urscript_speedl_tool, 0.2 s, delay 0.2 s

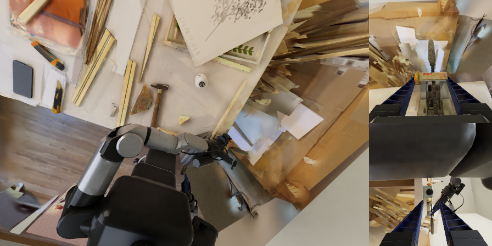R 9 725 -672, -15 4 99, 2 -100 4, 41. L 229 734 -461, 70 63 -34, -43 0 -90, 78. Camera 769, 1 91 -41, 100 -1 0

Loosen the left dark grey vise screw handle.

speedl(in_tool([0.005, -0.007, 0.068, -0.62, -0.12, 1.11]), a=5) # right
rq_move(157) # right
speedl(in_tool([0.000, -0.002, 0.000, -0.01, 0.00, -0.02]), a=5) # left
rq_move(131) # left
